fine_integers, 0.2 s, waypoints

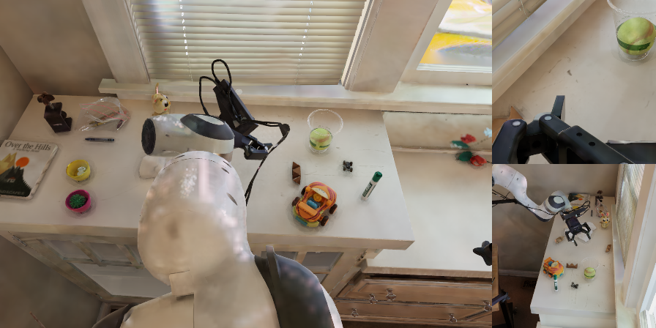R 677 -208 104, 28 -78 -56, -96 -23 -16, 88. Camera 147 5 775, 55 -18 -82, -30 -95 0
67678,-20849,10368,18456,-15875,11197,8791

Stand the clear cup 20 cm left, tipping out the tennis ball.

64929,-28185,8992,18373,-13880,11451,8779
